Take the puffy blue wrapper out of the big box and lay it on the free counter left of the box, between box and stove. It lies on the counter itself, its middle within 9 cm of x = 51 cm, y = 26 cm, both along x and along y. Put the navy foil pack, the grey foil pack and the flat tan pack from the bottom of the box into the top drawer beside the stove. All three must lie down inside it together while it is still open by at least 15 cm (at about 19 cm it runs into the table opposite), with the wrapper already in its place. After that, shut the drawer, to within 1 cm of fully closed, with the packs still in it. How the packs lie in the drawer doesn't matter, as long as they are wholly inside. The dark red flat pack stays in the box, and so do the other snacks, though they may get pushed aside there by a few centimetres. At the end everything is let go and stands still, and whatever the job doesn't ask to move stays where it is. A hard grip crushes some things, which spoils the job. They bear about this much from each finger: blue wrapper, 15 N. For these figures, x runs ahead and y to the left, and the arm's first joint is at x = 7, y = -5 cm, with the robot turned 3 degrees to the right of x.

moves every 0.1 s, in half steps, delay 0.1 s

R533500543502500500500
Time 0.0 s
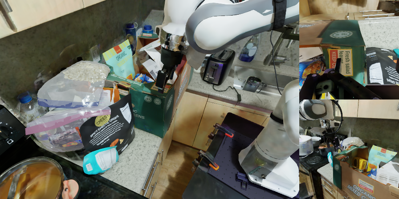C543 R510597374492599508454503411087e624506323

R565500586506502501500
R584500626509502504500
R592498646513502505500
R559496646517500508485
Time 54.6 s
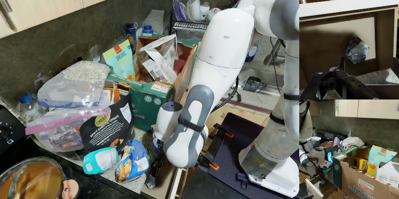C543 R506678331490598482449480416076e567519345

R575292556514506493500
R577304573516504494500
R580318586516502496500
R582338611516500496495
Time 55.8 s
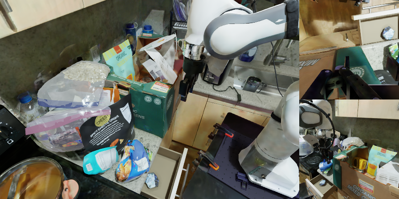C543 R533605375498600496446496416060e633509316

R475430659503486488500
R424464658497484487500
R382492662493482486500
R352514665489480485500
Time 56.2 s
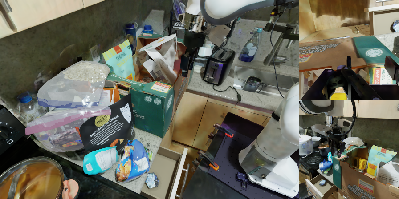C543 R532592393498600498449498414058e626507321

R336526672488480483500
R338544664485478484500
R344556655485476486500
R365586631486472488500
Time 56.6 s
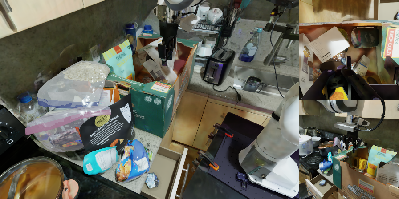C543 R512591412503600494455496411058e603505341

R382608609485470492500
R407642578485466494500
R425664554484462498500
R436682536485460501500
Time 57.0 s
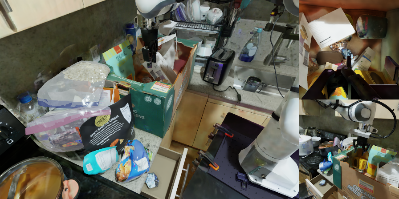C543 R498605424509599489467492406058e583513357

R438694526486460505500
R441698522486460507500
R443702521485460509500
R443702521485460511500
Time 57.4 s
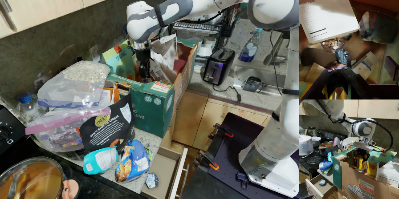C543 R492629424513598484484487402058e572522365

R443704521485460511500
R453654521489470510500
R464602522494480509500
R471556524496488509500
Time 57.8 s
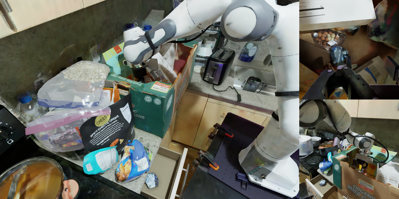C543 R488653424515597481499480402058e564532372

R478528523498492510500
R483520520500494508500
R487524518498494508500
R490528514499496506500
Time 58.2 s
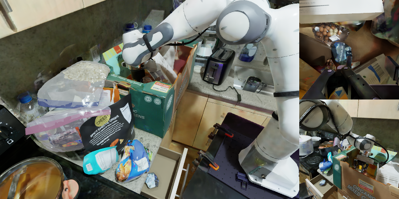C543 R486654425514597480502480402058e562535374

R493526511
R496520507
R497508503
hold
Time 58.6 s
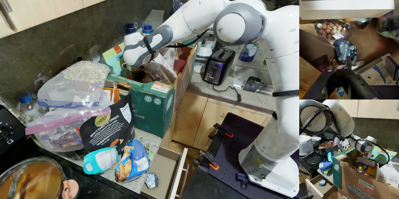C543 R485658427512597479504479402058e562537377

R499492498
R500492498
R505494497
R507496498
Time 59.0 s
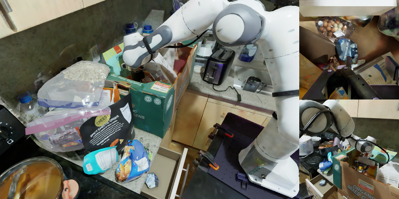C543 R484658427511597480504479402058e561538377

R507496498
R507496498
R507496498
R507496498
R503528511494498501500
R501558523487496501500
R498576526483494502500
R491586527483494502500
R485580517485496502500
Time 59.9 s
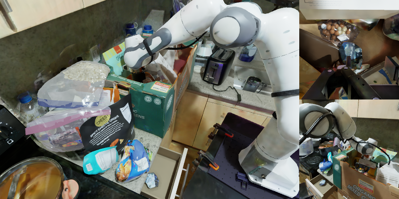C543 R486663429512597478506477403058e561540379

R482568508489498503500
R496570501487498501500
R503578497487500501500
R509580490488500499500
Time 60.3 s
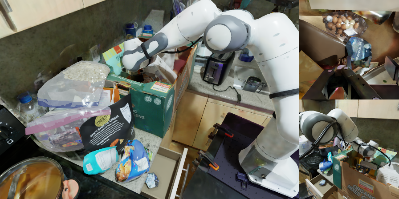C543 R483668431512597477507476403058e559546382

R505574489491500502500
R491546496495500505500
R484526498496500507500
R484520498496500507500
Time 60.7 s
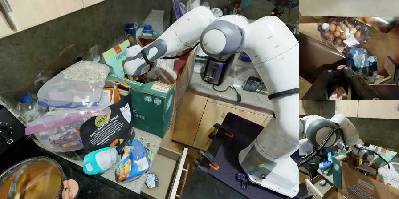C543 R486675429514596474506473404058e558550383

R484520498496500507500
R484520498496500507500
R484520498496500507500
R484520498497500505500
R486520499497500505500
R490520500497500503460
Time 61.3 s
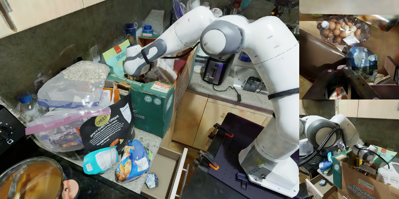C543 R485676429513596474507473404058e558550384

R490520500497500503460
R492520498498500501460
R496520493496498501460
R498520491496498499465
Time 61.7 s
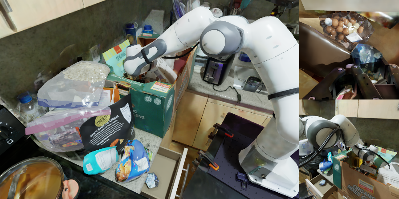C543 R484676430511596474507473404034e558550384

R498520491496500499466
R498520491496500499466
R498520491
R498520491
R498520491
R498520491
R498520491
R498520491
R498520491
R498520491
R497490495
R497462497
R499426494500504498490
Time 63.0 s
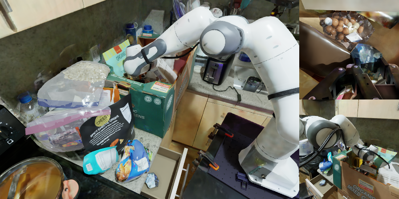C543 R484675430511596474507473404033e558550384

R504392491503508497490
R515350483510520492490
R528322472517530488490
R535356465514524487490
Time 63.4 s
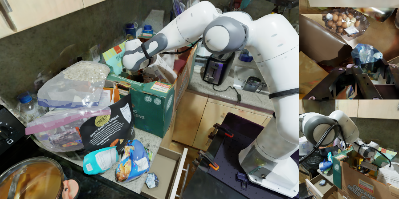C543 R482668431509597475506475403033e559547383

R542402465509516488490
R546448474505510487490
R543478484503508486490
R537488491503506488490
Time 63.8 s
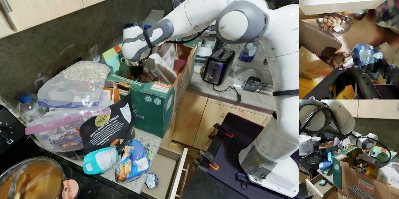C543 R482652428508597479497479402033e563536377

R532486494503504488490
R526480494504502491490
R518480494503502495490
R509482496
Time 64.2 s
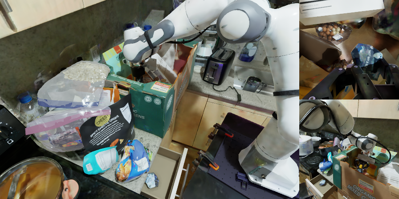C543 R485652427511597480494480402033e563535376

R505490497
hold
R500506502
R498508501
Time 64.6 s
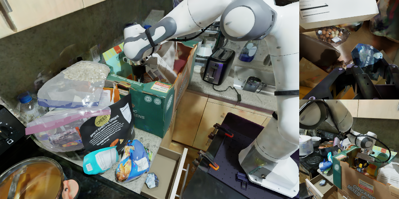C543 R487649427512597480493481402033e564533374

R495508503
R493506504
R493504504
R493504504
R493504504
R493504504
R502446507504512501490
R512386511508526500490
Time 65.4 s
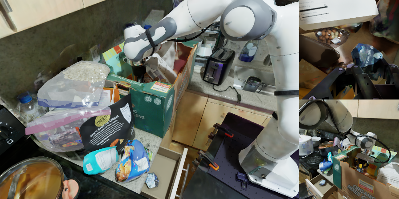C543 R487650427512597480493481402033e565532374

R524330512513538499490
R535290507513544497490
R546278497513546497490
R552286490513546497490
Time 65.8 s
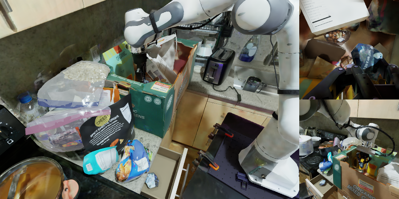C543 R488629430510598485476487404033e570525370

R567320471511540499490
R581352454511534499490
R609402424508526500490
R636438398508520502490
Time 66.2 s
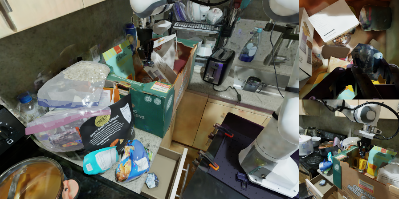C543 R493604430507599489460493409033e579516362

R661468373505514503490
R675484360509510506490
R679494352510508509490
R680500349512506511490
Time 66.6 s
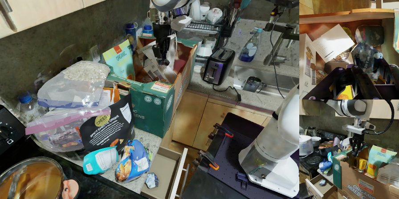C543 R511595418507599490453495412033e596507347

R655516347511506513490
R628530348511506515490
R571562345507506514490
R523588341505506514490
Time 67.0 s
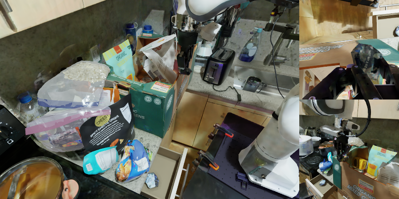C543 R534596396504600494451497413033e620505325

R480612340503506511490
R454624344502508509490
R443628348500508508490
R439628353498508508490
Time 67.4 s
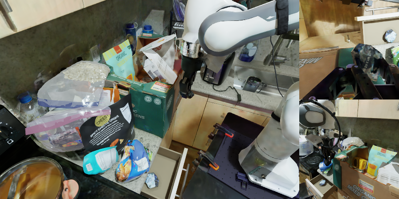C543 R531610372500600495450496414033e629508317

R438630359496508507490
R435632362495508505490
R440642376493508504490
R443650387493508502490
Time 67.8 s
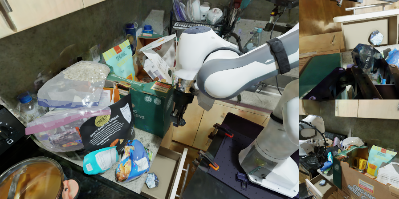C543 R522627351497600495449494414033e623506320

R455666408489506501490
R461678423487504501490
R470690437485502502490
R474698446483502502490
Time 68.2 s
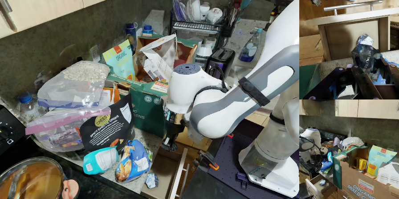C543 R515649337494600492449490415033e603505329

R476696449484500500490
R473692452484498500490
R474674456485496501490
R477656459485494502490
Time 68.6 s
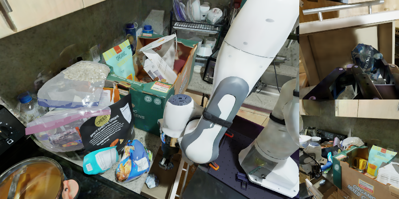C543 R513674330494599486449485415033e574514341

R482636465487494503490
R485622469489494503490
R486606474491492502490
R489594477491492502490
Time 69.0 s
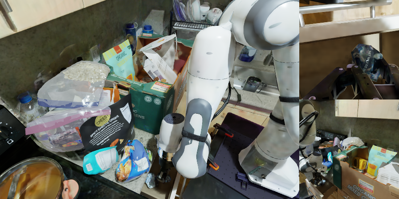C543 R512694325495598480451480415033e554530351

R490580481493490504490
R494572490495490505490
R498566493497490505490
R499562496497490505490
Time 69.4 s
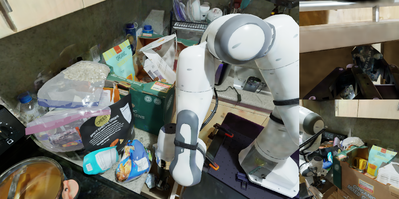C543 R511705320496597476455477414032e546541355

R498544500499492504490
R499528504
R498514508501498504517
R498506510501498504517
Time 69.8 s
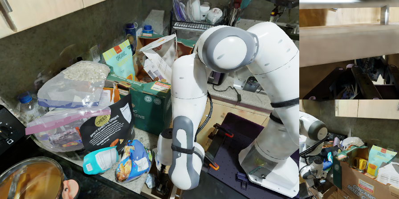C543 R511711319496597475457476413032e542548357

R498504510501498504517
R500504508501498502510
R502504509
R502502507
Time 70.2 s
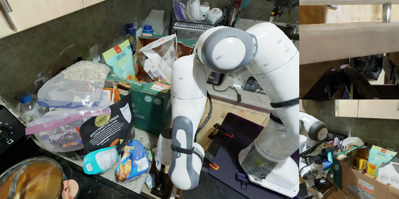C543 R510711319495597475458475413050e542549357

R503500505
hold
hold
hold
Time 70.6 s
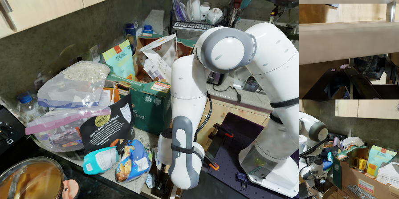C543 R510711320495597475458476413050e542549358

hold
R505462512503506503500
R508426527507512506500
R513384538511516507500
R520350544511520505500
R528314546513518499500
